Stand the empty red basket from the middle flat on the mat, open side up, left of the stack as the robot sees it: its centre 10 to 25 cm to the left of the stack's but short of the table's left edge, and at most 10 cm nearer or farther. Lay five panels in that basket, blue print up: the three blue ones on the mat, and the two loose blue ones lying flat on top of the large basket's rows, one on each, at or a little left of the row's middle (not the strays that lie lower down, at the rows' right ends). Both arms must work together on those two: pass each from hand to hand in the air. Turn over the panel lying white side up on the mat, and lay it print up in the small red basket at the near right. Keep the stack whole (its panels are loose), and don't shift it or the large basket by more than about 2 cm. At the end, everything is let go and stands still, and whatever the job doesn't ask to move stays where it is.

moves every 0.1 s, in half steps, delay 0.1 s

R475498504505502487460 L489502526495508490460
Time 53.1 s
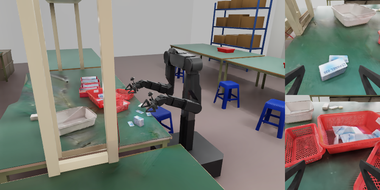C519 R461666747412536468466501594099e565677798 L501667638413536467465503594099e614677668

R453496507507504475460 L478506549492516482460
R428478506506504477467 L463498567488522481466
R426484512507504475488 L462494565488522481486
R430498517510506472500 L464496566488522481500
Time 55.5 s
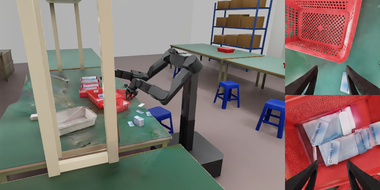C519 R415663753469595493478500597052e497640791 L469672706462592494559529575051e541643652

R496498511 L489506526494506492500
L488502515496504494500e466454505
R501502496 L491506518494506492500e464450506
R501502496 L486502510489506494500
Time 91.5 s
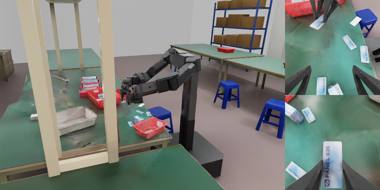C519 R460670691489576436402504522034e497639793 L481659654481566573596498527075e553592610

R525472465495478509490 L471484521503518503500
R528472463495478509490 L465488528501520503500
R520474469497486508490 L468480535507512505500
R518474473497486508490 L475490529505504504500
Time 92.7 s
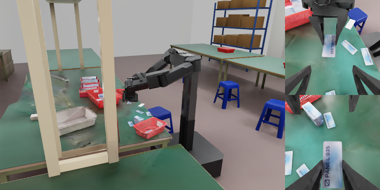C519 R471669681503575433400501497034e495638786 L475658663495564576600500507075e538590623

R505476487498494506490 L494502511
R502476488498496506490 L491494507
R503474486495496507490 L492496506
R503474486495496507490 L493498508
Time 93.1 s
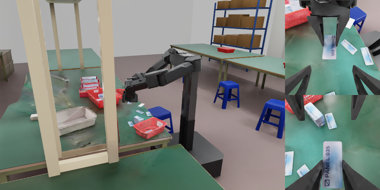C519 R472669680504574433400501496034e495638785 L474659664497565576600499505075e536589625

R502474488498496506490 L493498508
R504478489496496505490 L495498509
R503484491 L497498508
R506494496
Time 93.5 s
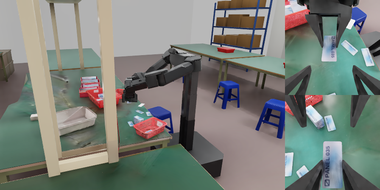C519 R471666679503574432400500495034e494637784 L474659665496564576600499505075e536589626

R503498499
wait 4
L498512512
L496520522498502499500
L498524529
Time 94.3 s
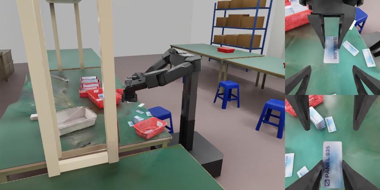C519 R472666678503573432400499494034e494637784 L473659665495565576600500506075e536589626

L503522522
L505522515
L502520511499498497500
L501518515e488500515
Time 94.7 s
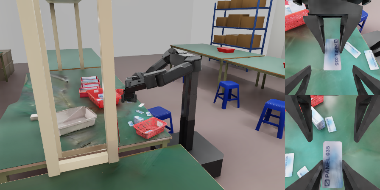C519 R472666678503573432400499494034e494637784 L472662669496566575600500505075e534591628

L503518516e488500517
L508524507493504495500
L499510508
L499510510
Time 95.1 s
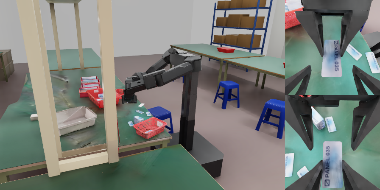C519 R472666678503573432400499494034e494637784 L472665672497566575600499505075e532592630

L502508505
L504508501
L503506499
L503504499
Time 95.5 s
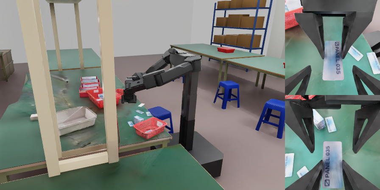C519 R472666678503573432400499494034e494637784 L472666673497566575600499505075e532592631

L503506499
L504506499
L503504499
L502504501
L503504499
L502504501
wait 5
L500500500501500498460
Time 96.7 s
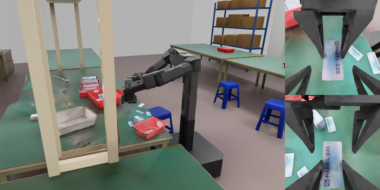C519 R472666678503573432400499494034e494637784 L472666673497566575600499505075e532592631

L500500500501500498460
L501500498500500500465
L501500498500500500485
L499500497499500502493
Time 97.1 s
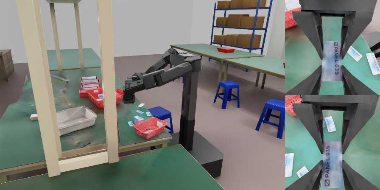C519 R472666678503573432400499495034e494637784 L472666673498566575600498505034e531592632

L499500496499500502493
L499500497499500502493
hold
hold
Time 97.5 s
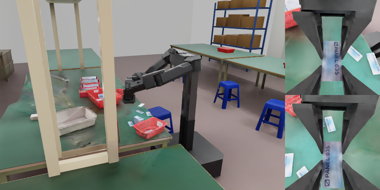C519 R472666678503573432400499495034e494637784 L472666674498566575600498505034e531592632

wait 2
R502498501500500500524 L501498498
R502498501500500500524 L501496498
R499488508500500500518 L502486488
R496482518 L504480478
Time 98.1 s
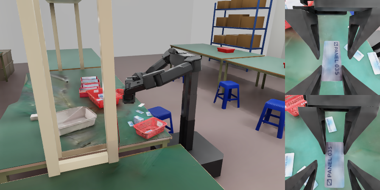C519 R472665678503573432400499494056e494636785 L472666673497566575600499505034e532592631

R495472532 L509474457501490498490
R488466545 L513466439501478498490
R477472558496504501519 L527472431503468499490
R479480558492502499519 L532484435500462500490
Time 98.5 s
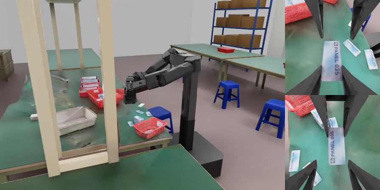C519 R474662681506573432400500491057e494636787 L474664667493567574599497512034e535591626

R481490559490502499511 L542490449503464499490
R483500560490502499500 L548496460503468497490
R486508563492502497500 L551502459502468494490
R484506562492502497500 L551502459504466495490
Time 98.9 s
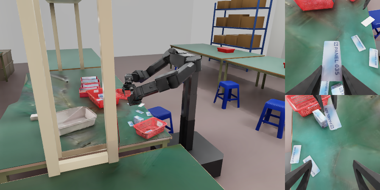C519 R471657691506568427401498490075e495635797 L477662653470568567591499541034e552589611

R482500562491502497500 L549502458504466495490
R482502562491502497500 L551506459504466495490
R482506562492502497500 L550508463504466495490
R480508563493504495500 L551508463504464495490
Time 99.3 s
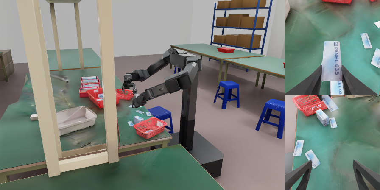C519 R470657702509561421401498488075e498634808 L484662640451568555574499567034e570587601

R480506563493504495500 L550506463504464495490
R477508564493504495500 L551508465504466495490
R474510565493504495500e524502540 L548508462504466495490e572510483
R472512566493506495500e524504539 L548508462506464496490e569510484
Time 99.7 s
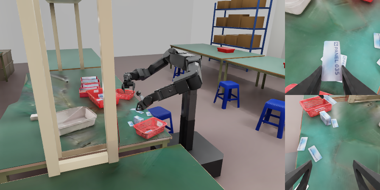C519 R469656711512555418401498484075e501633815 L492663628439570538552499585034e583587597

R473512565491508495500 L541500462507462498490
R473514569495506496500 L537494462504464499490
R471512570495506496500 L536494464504464499490
R471512568495506496500 L539500463504464499490
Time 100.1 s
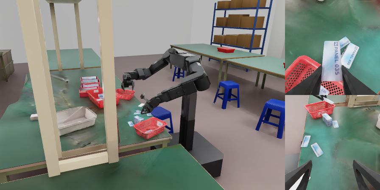C519 R468655721515548413402499483075e504633821 L499665617432571519525498597034e595588595

R471516568495506496500 L536502464503464499490
R471516568495506496500 L534506465503464499490
R471514568495508496500 L528512476504464499490
R471514568495508496500 L525518477504464499490
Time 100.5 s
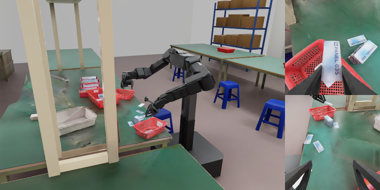C519 R466655731517541410402499481075e507632826 L506666606430572498496499600034e601588594

R473514569495506496500 L520528486504466499490
R471514568495506496500 L515532488504464499490e493532502
R471512568495506496500 L509546499503464497490e478544503
R473510569495508496500e511490523 L496552518506466500490
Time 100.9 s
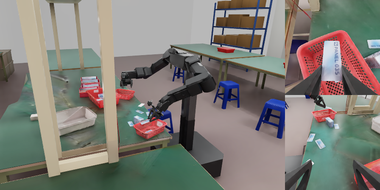C519 R464655741519534408402498479075e509632829 L512672598435572476466501594034e601591594

R474510565495508496500e509488522 L487554529506472500490
R480512563499506497500 L487548523504476499490
R477508547497508497500 L490542516504480499490
R483508530497506497500 L490524509504488501490
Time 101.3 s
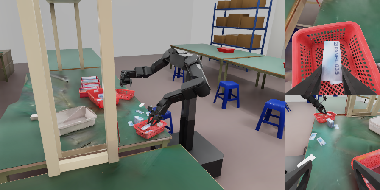C519 R461655750519530407402498479075e510631831 L512682600442573464447500585034e594600596

R487512525499506497500e500486511 L492520504502490501490
R488510521499506497500e497480514 L493522502502486501490
R495512526504502499500 L491526507504488501490
R485498529500504500500 L492524512504490501490
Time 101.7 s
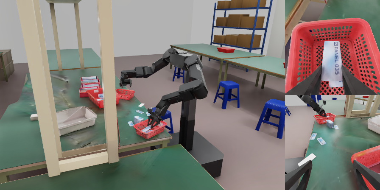C519 R461657753519527406402500480075e511631832 L512685599445573459441501580034e592604597

R484496522 L494518504503490499490
R484504522e493476513 L494520506504490499490
R486500522498504499500e492468516 L491520507504490501490
R491506524506502502500 L494518506504492501490
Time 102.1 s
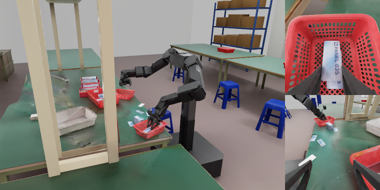C519 R460655755519523405402500480075e511630833 L512688600448573456435500576034e589607598

R488498517 L494512506
R491498507 L492506504
R492498506 L492504506
R492498506 L493504508
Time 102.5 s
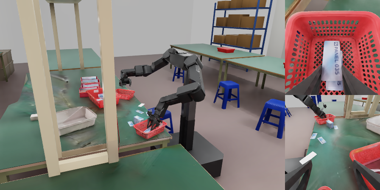C519 R460657758519525405402500480075e510628834 L512690600449573454433500574034e589609598

R492498506 L493504508
R494498506 L496502505
R494498506
R498500506
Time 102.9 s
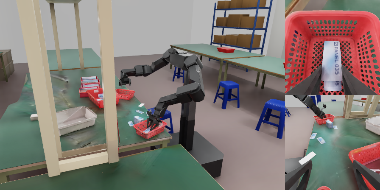C519 R459656758519525405402500481075e510628834 L511690600449573455433499574034e588610598

hold
hold
hold
hold
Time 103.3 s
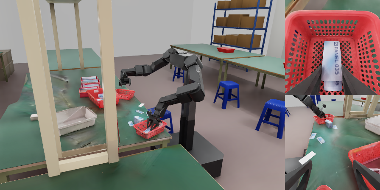C519 R459656758518525405402499481075e510627834 L511690600450573455433499574034e588610598

hold
L499500502500500500516
L499498502500500500516
L496472499497514497513
L492444497494526492500
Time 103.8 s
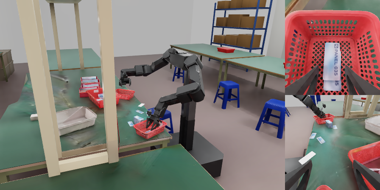C519 R459656758518525405402499481075e510627834 L511691601450574456434499575048e588608598

L491416488487534493500
L494414487487534495500
L503444514491536490510
L503458533490538488510
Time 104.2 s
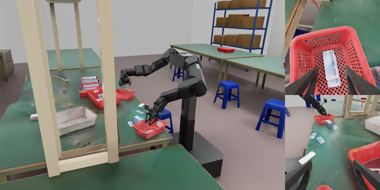C519 R459656758518525405402499481075e510627834 L508678601445575464452507588050e589598596

L501472551490538488506
L497480561491538490500e498486499
L499494568493536491500e491498501
L499500574494534492500
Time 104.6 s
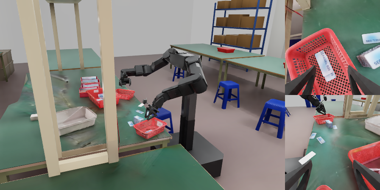C519 R459656758518525405402499481075e510627834 L507673610442577473477516596057e589593596

L495504579493536491500
L491502584493536491500
L488498581492536493500
L492500580493536491500
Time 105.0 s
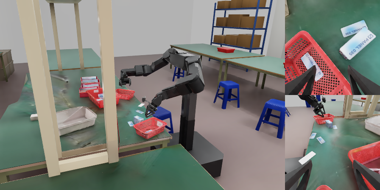C519 R459656758518525405402499481075e510627834 L506674624443580483500521598057e583593597

L496500577493536491500
L493498578492536493500e466504511
L494500576492536493500e466508513
L493502578494534492500
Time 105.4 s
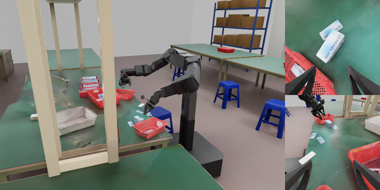C519 R459656758518525405402499481075e510627834 L504675638446583492525526593057e575593599

L493502578493536491500
L493502578493536491500
L491498571492536493500e459504519
L492498569489536494500e461510520
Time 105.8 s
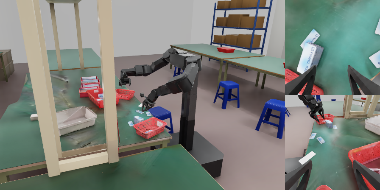C519 R459656758518525405402499481075e510627834 L503676652450587500545525586057e567593602

L488498568493530495500
L489502572494532494500
L486502567492534493500
L484500562489534494500
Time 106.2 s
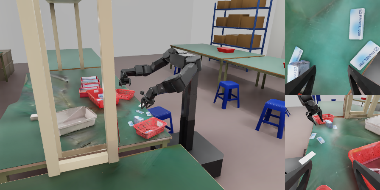C519 R459656758518525405402499481075e510627834 L503677669458590509568525569057e557595608

L484500558487532495500e451502536
L485502560489532494500e453508536
L481500563493530495500
L483504564491530495500
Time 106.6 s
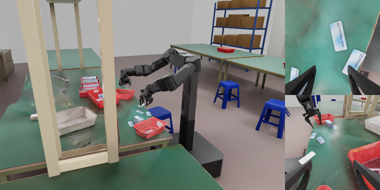C519 R459656758518525405402499481075e510627834 L501678681465593512582524551057e548595614

L485502565491532495500
L482500562489532494500
L482502555487530493500
L484506556488530492500e454500558
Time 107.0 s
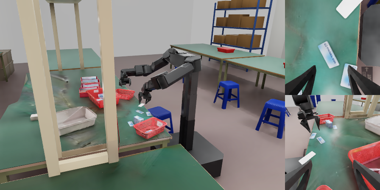C519 R459656758518525405402499481075e510627834 L500679698475595516594520527057e536595626

L484506556490530492500e458502559
L476500561493528495500
L481504565492530493500
L481504565491532495500
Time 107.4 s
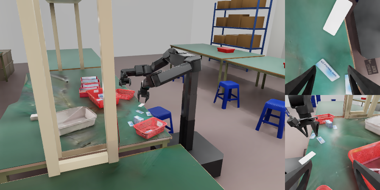C519 R459656758518525405402499481075e510627834 L499680711486598515599514503057e527594639

L473506556489532496500
L478514549487532493500e467500580
L480512525490516499500e483508547
L479522516494514500500
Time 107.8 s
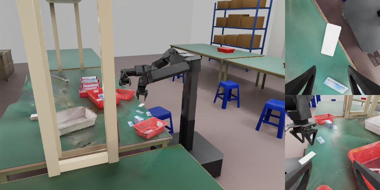C519 R459656758518525405402499481075e510627834 L498681724495599513597508478057e519594655

L487532512493522495500
L485532518491520497500
L492534506490516499500
L492534487492510499500e500530511
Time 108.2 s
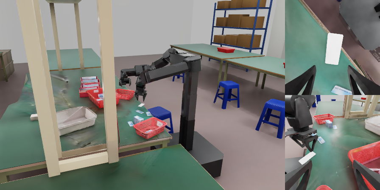C519 R459656758518525405402499481075e510627834 L496685730500599511594504465057e517596663

L492532480492508499500e504534499
L496524494499504497500
L489514494497506501500
L489512494497506503500
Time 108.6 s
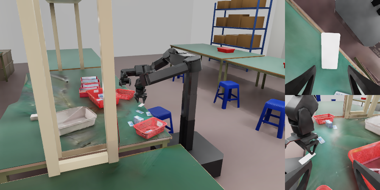C519 R459656758518525405402499481075e510627834 L496690728503600508591500459057e517601666

L495516496497506501500
L498520493496508499500
L496514492496504501500e503516503
L494508492e503514499
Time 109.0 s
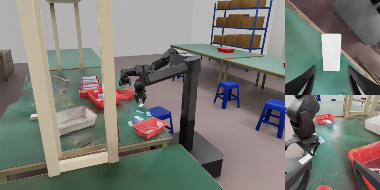C519 R459656758518525405402499481075e510627834 L496692728504600507590500455057e517602667

L498506495
L493502491
L491500488
L491500488
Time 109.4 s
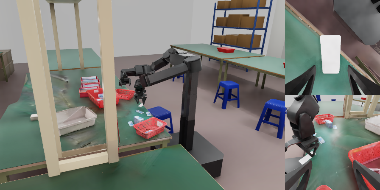C519 R459656758518525405402499481075e510627834 L496693729504600507589499455057e517603668

L494500492
L494500494
L496500494
L496500494
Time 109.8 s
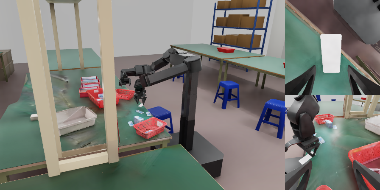C519 R459656758518525405402499481075e510627834 L496693729504600506589500455057e517603668

L498500495
hold
hold
hold
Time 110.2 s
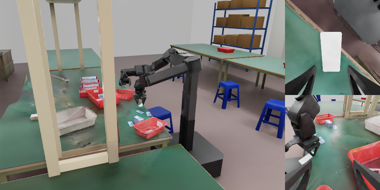C519 R459656758518525405402499481075e510627834 L496693728503600506589500455057e517603667

hold
L502506505
L504510508
L504510508
L508514507
L508518507e504526499
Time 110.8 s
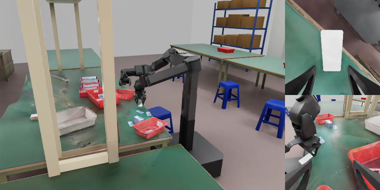C519 R459656758518525405402499481075e510627834 L495694727503600506590500455057e517604667

L508520507e506530500
L510518512
L504512506
L502508505
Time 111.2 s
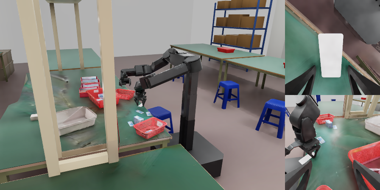C519 R459656758518525405402499481075e510627834 L496697728503600506589500455058e518608667

L502508505
L504508506
L505508504
L505508504
L503508503
L503508503
L503508503
L503508503
L503508503501500498469
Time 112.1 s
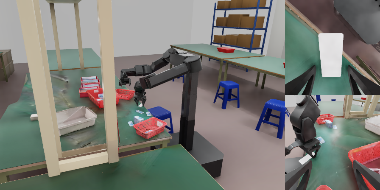C519 R459656758518525405402499481075e510627834 L495697728503600506589500455058e518608667

L503508503501500498469
L505508504500500500481
L509506505500500500493
L509506505501500498493
